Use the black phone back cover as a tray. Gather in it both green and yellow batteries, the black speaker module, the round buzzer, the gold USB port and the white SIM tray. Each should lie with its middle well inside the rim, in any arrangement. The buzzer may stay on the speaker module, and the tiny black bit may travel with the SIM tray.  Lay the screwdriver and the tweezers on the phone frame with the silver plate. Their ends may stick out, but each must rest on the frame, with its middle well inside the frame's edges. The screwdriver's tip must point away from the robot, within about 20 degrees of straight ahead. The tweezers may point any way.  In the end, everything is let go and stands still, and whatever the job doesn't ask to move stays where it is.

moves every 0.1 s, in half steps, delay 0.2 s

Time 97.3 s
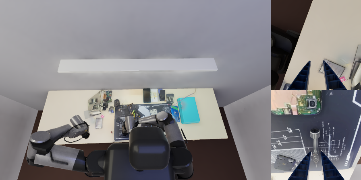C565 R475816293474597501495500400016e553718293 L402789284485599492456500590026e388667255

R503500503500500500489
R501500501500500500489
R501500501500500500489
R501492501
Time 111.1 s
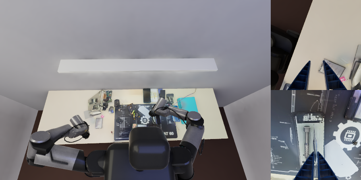C565 R549808326500600500402500481006e596707290 L402789284485599492456500590026e388667255

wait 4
R500512500
R500522500
R501520496
R501520496
R501520499
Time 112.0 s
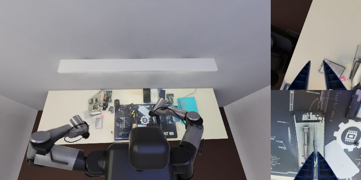C565 R549810326500600500402500480006e595708290 L402789284485599492456500590026e388667255

R503520497
R501514496
R501512496
R500508497500500500514
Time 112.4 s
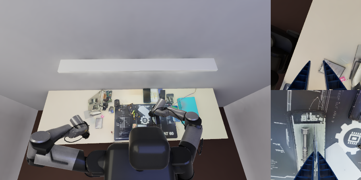C565 R549813326500600500402500480006e594709290 L402789284485599492456500590026e388667255

R501504499500500500508
hold
hold
hold
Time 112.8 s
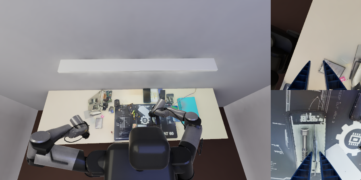C565 R549814326500600500402500480014e594710289 L402789284485599492456500590026e388667255

R501502499
R501502499
R501490499
R500478500
R500470503500500500507
R500468506500500500507
